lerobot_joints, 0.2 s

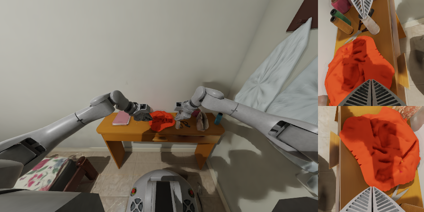R joints -21 -50 -55 -115 -11 -51 62, 464 -108 135, 41 29 -86, 91 -5 42, 0. L joints 42 56 34 -124 6 37 -58, 426 95 162, 44 -47 -76, -87 -1 -50, 0. Base. Camera -113 23 626, 84 2 -54, 2 -100 0
{"right_j1.pos": -21.4, "right_j2.pos": -49.9, "right_j3.pos": -55.2, "right_j4.pos": -115.3, "right_j5.pos": -10.6, "right_j6.pos": -51.3, "right_j7.pos": 61.7, "right_grip.pos": 0, "left_j1.pos": 41.8, "left_j2.pos": 56.4, "left_j3.pos": 33.6, "left_j4.pos": -124.1, "left_j5.pos": 6.3, "left_j6.pos": 36.6, "left_j7.pos": -58.2, "left_grip.pos": 0, "forward.pos": 0.0, "left.pos": 0.0, "turn_left.pos": 0.0}

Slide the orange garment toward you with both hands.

{"right_j1.pos": -21.4, "right_j2.pos": -49.9, "right_j3.pos": -55.2, "right_j4.pos": -115.3, "right_j5.pos": -10.6, "right_j6.pos": -51.3, "right_j7.pos": 61.7, "right_grip.pos": 0, "left_j1.pos": 41.8, "left_j2.pos": 56.4, "left_j3.pos": 33.6, "left_j4.pos": -124.1, "left_j5.pos": 6.3, "left_j6.pos": 36.6, "left_j7.pos": -58.2, "left_grip.pos": 0, "forward.pos": 9.3, "left.pos": 0.1, "turn_left.pos": 0.0}
